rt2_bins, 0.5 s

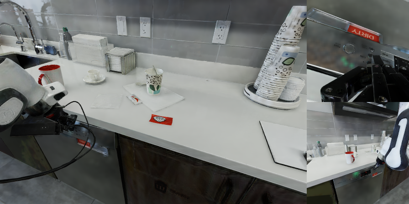R 465 26 -68, 41 2 -91, -34 93 -13, 1. Camera 164 -463 361, 78 32 -53, 40 -92 3

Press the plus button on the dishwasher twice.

0 113 125 128 128 128 128 255
